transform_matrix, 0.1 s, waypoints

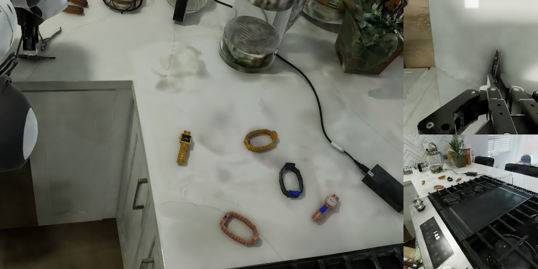R 560 516 15, -1 0 -100, 63 77 -1, 9. Camera 75 -217 869, 56 28 -78, 64 -74 20
matrix: -0.773 0.634 -0.014 0.560 0.634 0.773 -0.002 0.516 0.010 -0.010 -1.000 0.015; gripper: 0.009

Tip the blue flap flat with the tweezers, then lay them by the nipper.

matrix: -0.758 0.652 0.000 0.562 0.652 0.758 -0.001 0.519 0.000 -0.001 -1.000 0.014; gripper: 0.023
